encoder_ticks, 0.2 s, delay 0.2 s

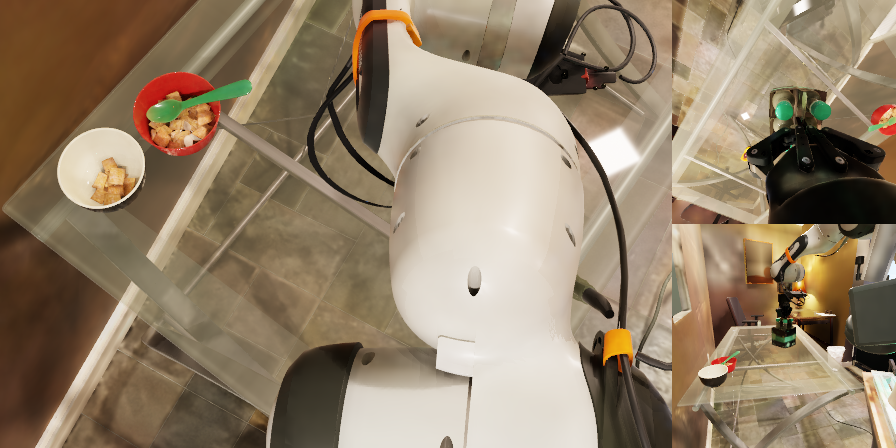R joints -14 25 -21 -97 11 121 -15, 565 -348 199, -1 0 -100, 38 92 0, 3. Camera 187 4 1072, 31 -15 -94, -43 -90 0
1890,2333,1810,944,2170,3426,1875,3

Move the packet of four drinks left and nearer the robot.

1901,2316,1813,920,2164,3441,1888,0
